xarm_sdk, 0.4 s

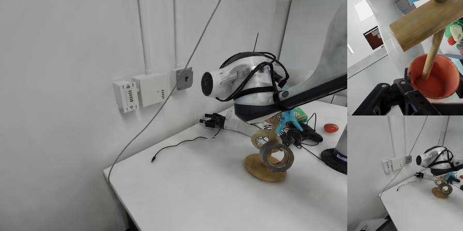R 701 -227 332, -17 -96 -21, 51 9 -85, 56. Camera 439 472 547, 71 -54 -45, -62 -78 -4
arm.set_servo_cartesian([701.5, -227.1, 331.8, -103.6, 28.6, 163.4])
arm.set_gripper_position(545)

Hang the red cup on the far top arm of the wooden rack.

arm.set_servo_cartesian([693.3, -220.4, 322.9, -104.2, 29.5, 161.7])
arm.set_gripper_position(154)
